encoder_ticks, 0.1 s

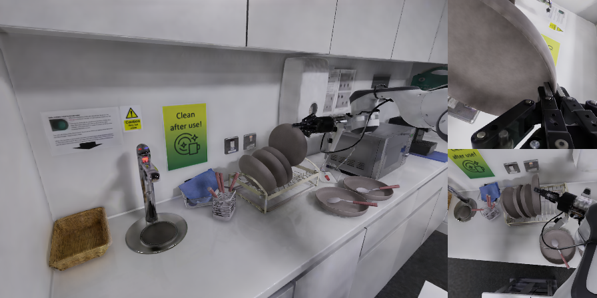R joints -61 34 32 -80 71 99 -44, 707 -210 330, 57 82 -7, -32 30 90, 6. Camera 142 627 555, 75 -58 -33, -61 -79 0
1357,2430,2416,1133,2860,3171,1543,6

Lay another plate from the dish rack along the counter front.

1359,2439,2417,1142,2859,3170,1543,0
